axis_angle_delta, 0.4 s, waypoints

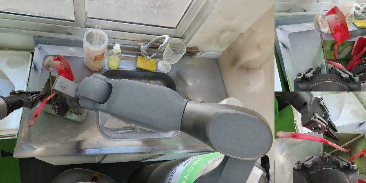R 322 262 102, -3 53 -85, 100 7 0, 7. L 361 319 101, 67 -24 -70, -13 -97 21, 16. Camera 128 53 834, 46 -10 -88, 26 -94 24

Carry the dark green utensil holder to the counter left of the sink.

right position: 0.0 -0.1 -0.2; rotation: -0.22 0.72 0.65 0.4; gripper: 2.6
left position: -0.1 -0.1 0.0; rotation: 0.85 0.25 -0.46 0.2; gripper: 2.8
